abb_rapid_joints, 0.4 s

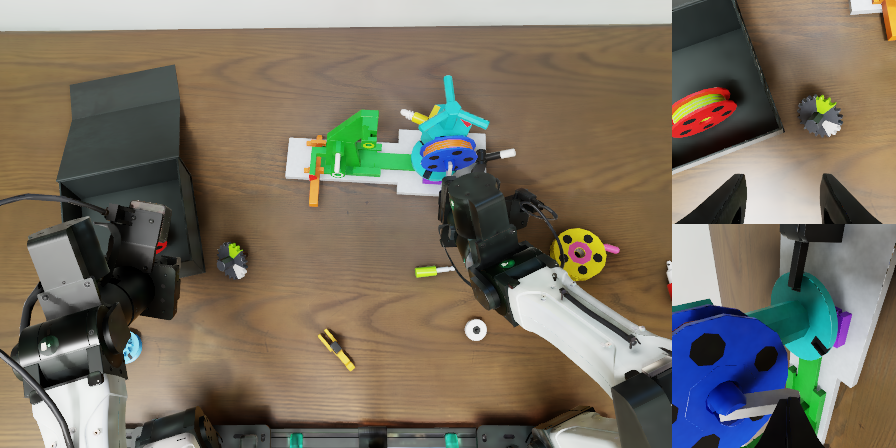R joints 25 87 39 8 15 106, 379 -123 122, 78 8 -62, -62 -1 -79, 0. L joints 16 52 51 -57 15 23, 234 277 211, 56 -8 -82, -16 -99 -1, 34. Camera 42 40 915, 33 2 -94, 0 -100 -2
T_ROB_R: MoveAbsJ [25.3,87.0,38.8,8.4,14.8,105.9], vmax, fine, tool0;
T_ROB_R: g_MoveTo 0.0;
T_ROB_L: MoveAbsJ [16.1,52.2,50.9,-56.6,14.9,22.7], vmax, fine, tool0;
T_ROB_L: g_MoveTo 34.1;

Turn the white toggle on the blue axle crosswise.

T_ROB_R: MoveAbsJ [23.3,90.5,43.1,11.3,11.6,104.6], vmax, fine, tool0;
